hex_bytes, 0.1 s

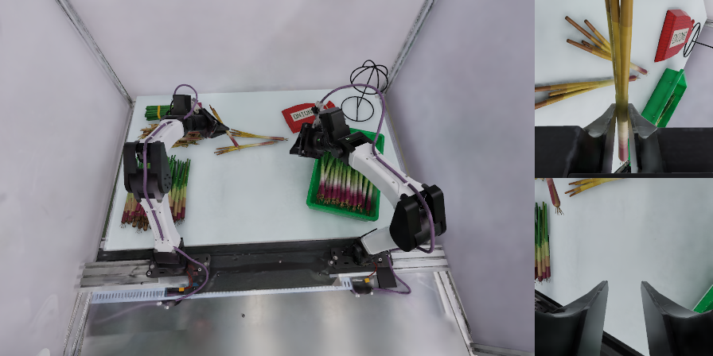R 94 786 503, -53 68 51, 83 53 16, 34. L -172 858 651, 56 64 52, 54 -76 36, 12. Camera 963, -1 89 45, 100 1 0

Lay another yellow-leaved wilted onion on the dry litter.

7F283F7B07CC8037C39A885D7F37F283984D7C2E41
